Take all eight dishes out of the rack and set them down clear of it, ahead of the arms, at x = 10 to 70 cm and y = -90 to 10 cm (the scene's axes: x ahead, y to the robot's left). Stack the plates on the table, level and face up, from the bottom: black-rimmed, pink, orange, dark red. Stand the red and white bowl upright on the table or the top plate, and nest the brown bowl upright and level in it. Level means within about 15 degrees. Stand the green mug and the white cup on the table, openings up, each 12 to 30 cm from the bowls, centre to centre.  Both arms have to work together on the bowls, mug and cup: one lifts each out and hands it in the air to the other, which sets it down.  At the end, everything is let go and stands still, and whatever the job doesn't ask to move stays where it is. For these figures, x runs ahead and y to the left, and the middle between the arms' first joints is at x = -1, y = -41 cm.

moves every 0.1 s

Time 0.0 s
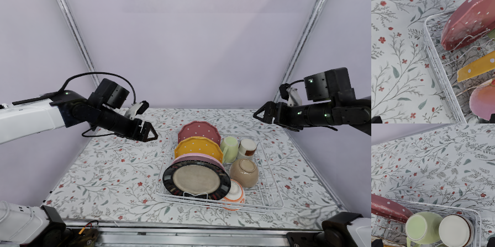C540 R568579356468563570592538508094 L461593349549579537583470453094

R499506487494500497500 L504493492504506500500
R499512474487499494500 L508486483509512500500
R499516463481499491500 L512480474513518499500
R499514457479499489500 L514474469516522498500
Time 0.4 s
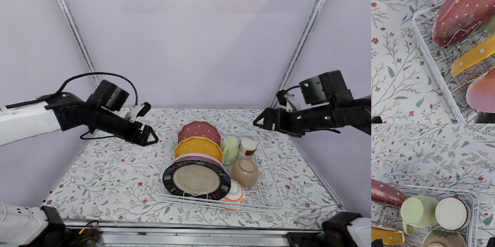C540 R567584350469573561594534507094 L463591344552578536578473444094

R501512457479500489500 L515473469518523498460
R504516455478501488500 L517477469518523498460
R506518454477502487500 L519484468518524498460
R506517454477502486500 L520487468518524497479
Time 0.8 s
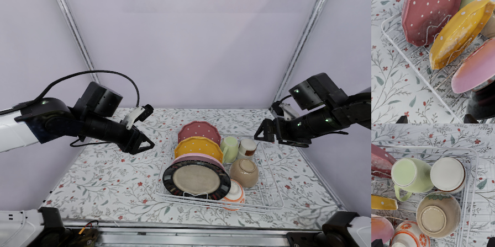C540 R566588339474585546596527503094 L466587335559573534566481428050

R506516454478502486500 L520489469518523496484
R506515454478502486500 L521489469519523496495
R507514455479502486500 L521492471519523495500
R507511459480503487500 L519494475518521495500
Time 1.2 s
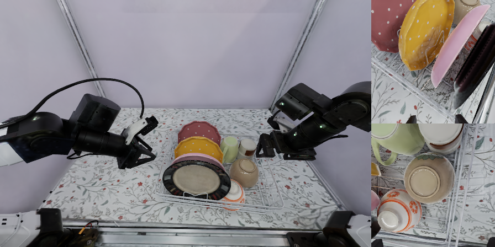C540 R565595324485596522599515500094 L471588323567568529546492411034

R508507467484503489500 L516494483516516495500
R508505472487503491500 L515493487514514495500
R506503476490502492500 L514492489513512495500
R504501478491501493500 L512493491511511495500
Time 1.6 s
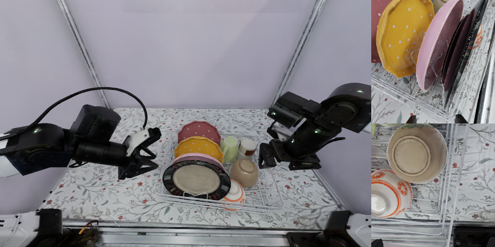C540 R566597317492599512600508498094 L474590318571566526534500406034

R503501481491501494500 L510493492510509495500
R504501483492501495500 L509492494509508495500
R503499486493501496500 L508491495508506495500
R502499486494500496500 L508491495507506495500
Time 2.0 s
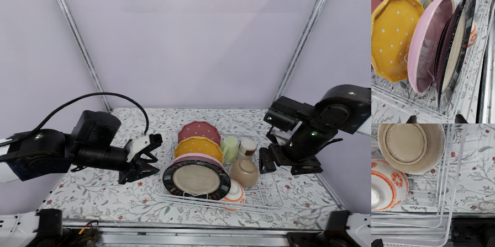C540 R566599314496600505600504497094 L475591316573564524528504404034

R502500486494500496500 L508492495507506495500
R502500485493500496500 L508493495507506495500
R503499487494500496500 L507493496507506495500
R504499489495500496500 L506491498506504495500
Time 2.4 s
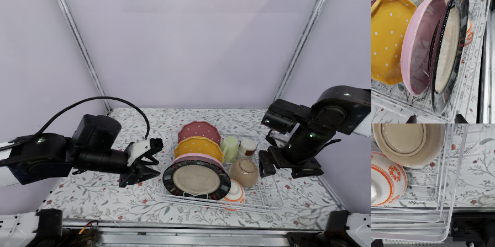C540 R566600311497600502600503497094 L476593314574563523524507403034

R504498491496500497500 L506489499505503495500
R504498493497501497500 L506488499504503495500
R503497493497500497500 L505489499504502496500
R504497493498500497500 L505489500504502496500
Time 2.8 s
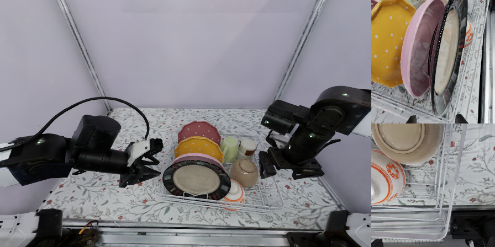C540 R566600311498600500600502497094 L476592314575562523523509403034

R503497494 L504490500503502496500
R502497497 L503492501502501497500
R501497500 L502496500
R500498501
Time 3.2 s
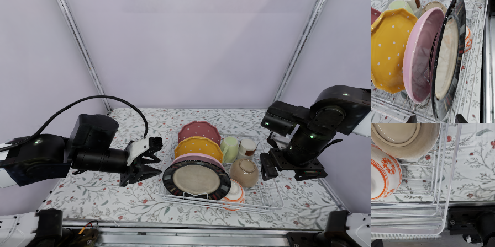C540 R567599309500600498600500497094 L477590314577559524522511403034

hold
hold
hold
L507509502
L513515505
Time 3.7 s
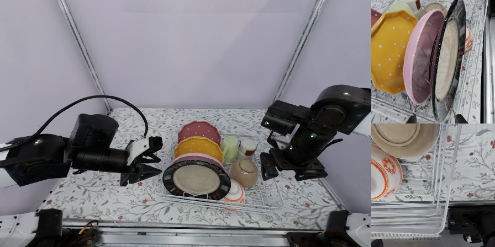C540 R567599309500600498600500497094 L478590315578558524522511403034

L518521507
L517524507
L515519506
L511511505
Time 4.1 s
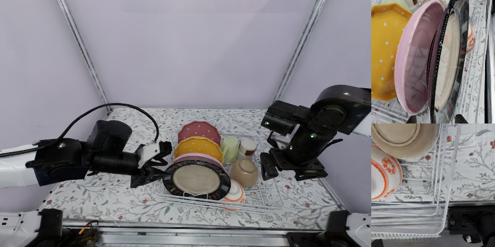C540 R567599309500600498600500497094 L482596316577560522520510403034

L510508505
L508509505
L507512505
L506513504
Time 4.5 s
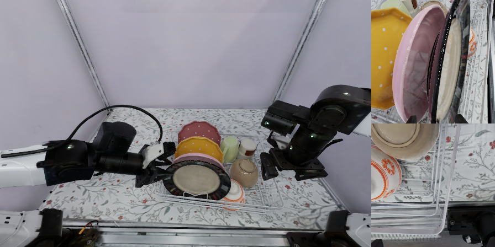C540 R567599309501600498600499497094 L485598317578558522520511403034

L506513504
L505511504
L503510504498498501500
L501508503498497501500
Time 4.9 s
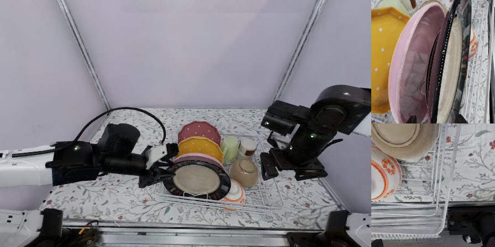C540 R567599309501600498600499497094 L487599317578558522519511403034

L499507503498497501500
L499507502498497502500
L499507502498497502500
L498507502498498502500
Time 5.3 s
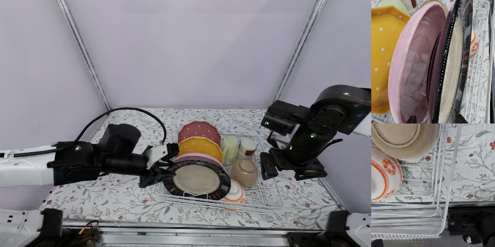C540 R567599309500600499600500497094 L487600318578558522520511403034

L498506502
L498504501
L499502501
hold
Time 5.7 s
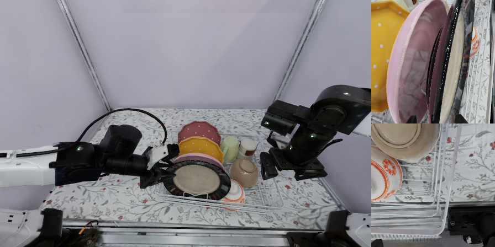C540 R567599309500600499600500497094 L487601318577559522521510403034

hold
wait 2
L500500500500500500466
L500500500500500500466
L500500500500500500481
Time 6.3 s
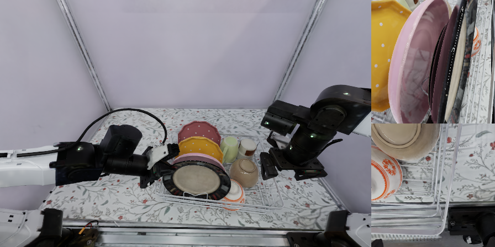C540 R567599309500600499600500497094 L487601318577559523521510403004

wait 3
L500493496504500500497
L499486494508500499497
L499476493511500499497
L498466493514500498497
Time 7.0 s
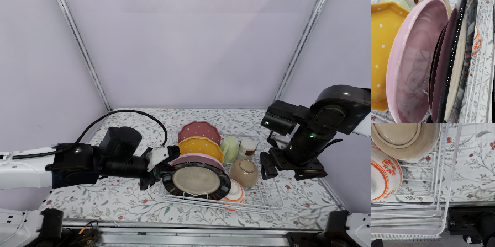C540 R567599309500600499600500497094 L487600317576560526522514403004

L498451496514501497497
L499437500513501496497
L501419504511501495497
L506424504510501491497
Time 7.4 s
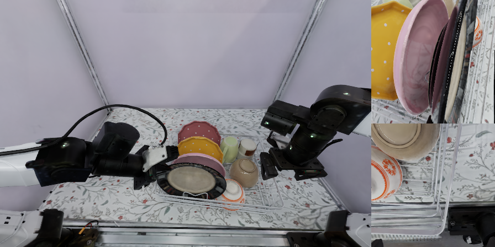C540 R567599309500600499600500497094 L483595316570565529520522404004

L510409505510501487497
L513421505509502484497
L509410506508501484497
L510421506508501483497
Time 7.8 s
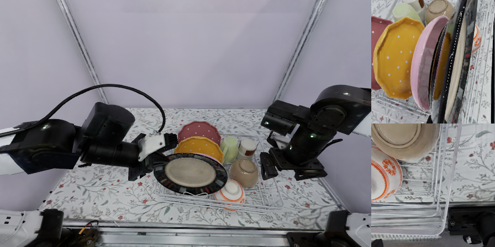C540 R567599309500600499600500497094 L483584316569566530519523405004

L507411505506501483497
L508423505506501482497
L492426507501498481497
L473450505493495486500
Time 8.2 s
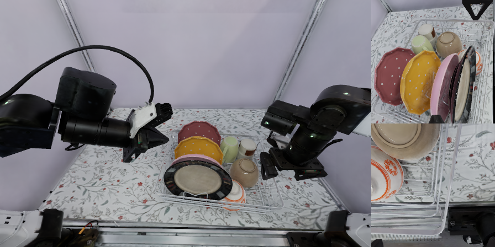C540 R567599309500600499600500497094 L484565318577555533524523406000

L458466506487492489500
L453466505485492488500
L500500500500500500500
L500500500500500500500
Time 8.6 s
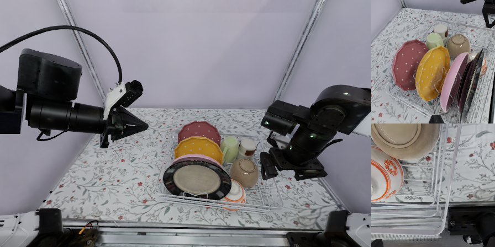C540 R567599309500600499600500497094 L472559323577552537536513408000

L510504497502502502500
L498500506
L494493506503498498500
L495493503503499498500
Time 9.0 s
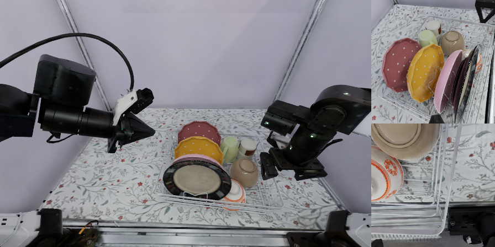C540 R567599309500600499600500497094 L476562321577555533532513406000

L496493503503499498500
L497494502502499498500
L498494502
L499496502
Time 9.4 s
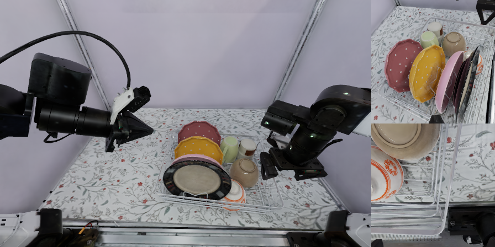C540 R567599309500600499600500497094 L475561321577554534533513406000

L500497502
L501498501
L501499501
hold
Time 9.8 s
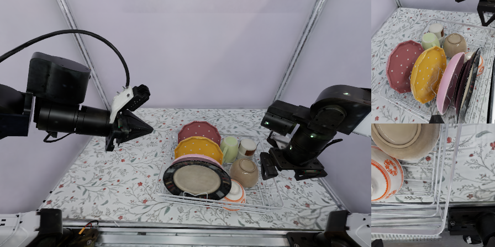C540 R567599309500600499600500497094 L475560322577553535533513407000

hold
hold
hold
L500515497500501501500
L501530494499503502500
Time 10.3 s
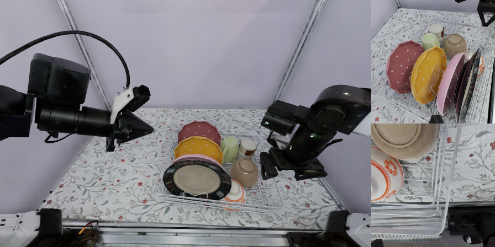C540 R567599309500600499600500497094 L475563322577553535533514407000

L501534492499503502500
L503534491499504501534
L506529490500504499534
L506526490500505499527
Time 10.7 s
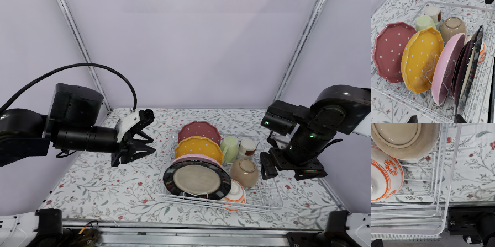C540 R567599309500600499600500497094 L474576320575557533531513406033

L507523489500505499500
L506516491500504498500
L506514491500504498500
L506512491500504498500
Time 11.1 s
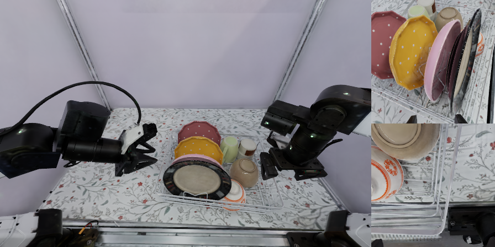C540 R567599309500600499600500497094 L474584319575558531529512405033

L506509492500504498500
L505506493500504498500
L505505493500503498500
L504504492500504498500
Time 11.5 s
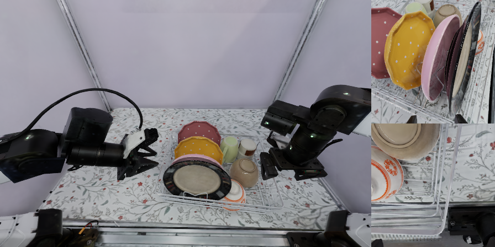C540 R567599309500600499600500497094 L475587318576558531529513405033

L504506492499504499500
L504507492499504499500
L504505492499504499500
L504503492499504499500
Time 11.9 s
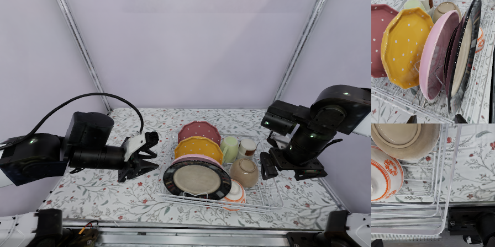C540 R567599309500600499600500497094 L475589318576558530528513405033

L504500492499503499500
L504498492499503499500
L504499492499503499500
L503499493499503499500
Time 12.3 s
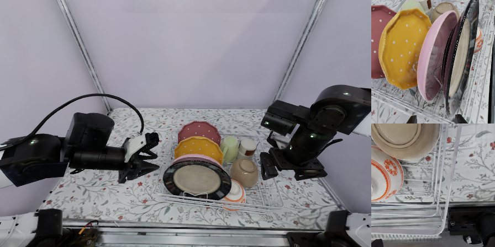C540 R567599309500600499600500497094 L475589317576558530527513405033

L502499494
L502499496
L501500497
L501501498
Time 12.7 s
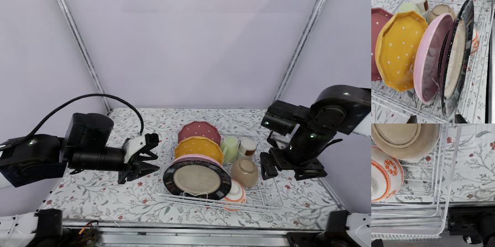C540 R567599309500600499600500497094 L476589316577557528526512404033

hold
hold
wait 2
L509511502499501501500
L517518503
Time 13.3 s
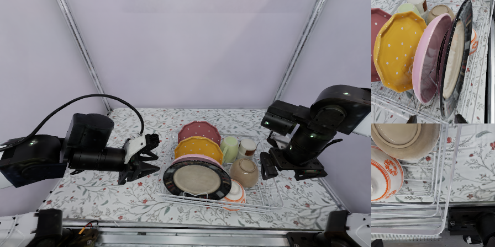C540 R567599309500600499600500497094 L476589316578557527525512404033

L520522503498502502500
L520520504
L516515505
L515508505500500498500
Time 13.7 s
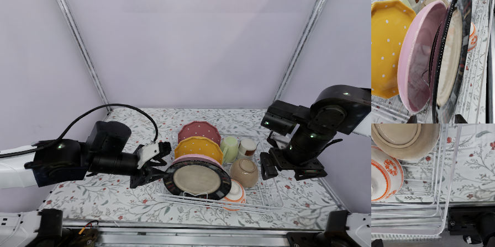C540 R567599309500600499600500497094 L482597316576560524522511403033

L513507504
L511507505
L508506503
L507506503
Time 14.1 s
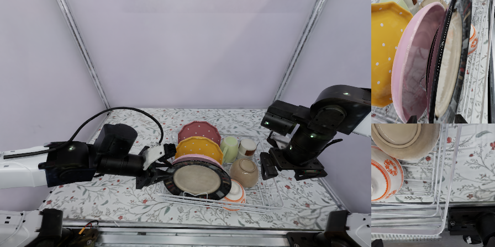C540 R567599309500600499600500497094 L485599317577559523521511403033

L507507504499499500500
L507508504
L506508504
L504505503
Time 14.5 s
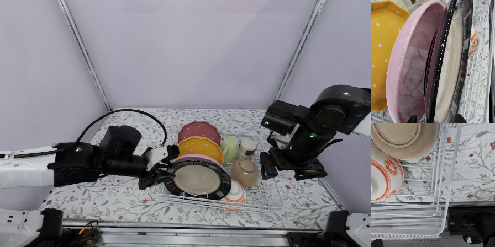C540 R567599309500600499600500497094 L487601317577559522520511403033

L503503502
L501502502
L501503502
L500504503
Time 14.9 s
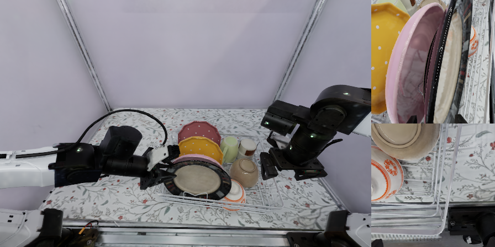C540 R567599309500600499600500497094 L487600317578559522520511403033

L500504503
L500503502
L499502502
L499500502
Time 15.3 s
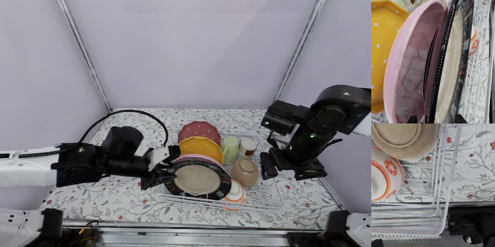C540 R567599309500600499600500497094 L487601317577559522521510403033

L499500502
hold
hold
hold
hold
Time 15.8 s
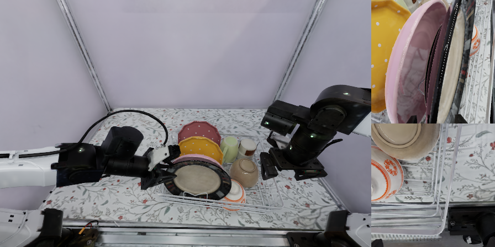C540 R567599309500600499600500497094 L487601317577560523521510403033

hold
hold
L500500501500500500466
L499500502499500500466
L499500502500500500482
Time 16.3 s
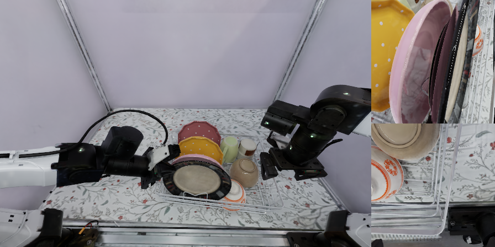C540 R567599309500600499600500497094 L487601318577559524522511403004

hold
L501493495503502500500
L500486493507502499500
L500475492510502499497
L499465492513502498497
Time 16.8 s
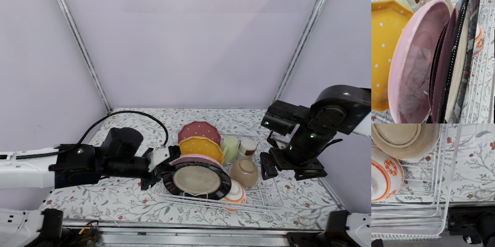C540 R567599309500600499600500497094 L487601317576560527523515404004

L499450495513502497497
L500435498513502496497
L503417502511502494497
L506423502510502491497
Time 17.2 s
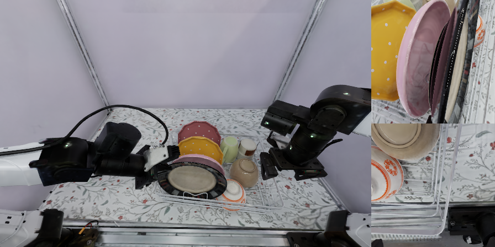C540 R567599309500600499600500497094 L484595316570565530520522405004

L510408504509502487497
L512421504509502485497
L507411504507502485497
L509423504507502484497
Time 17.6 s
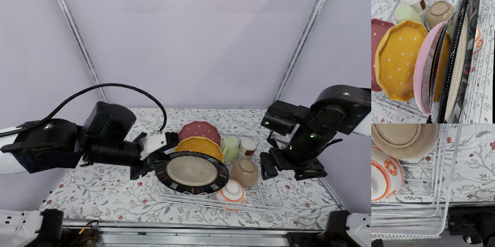C540 R567599309500600499600500497094 L484585317570565530520523405004

L504415503505501484497
L506427503505501484497
L494430503501499483497
L484433503498497480497
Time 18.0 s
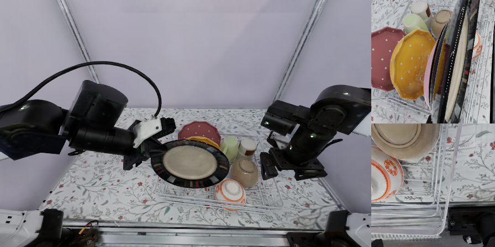C540 R567599309500600499600500497094 L482575317569565531522522405004

L477435502496496479497
L469432499495494477497
L467428496495495474497
L466429494495495472497
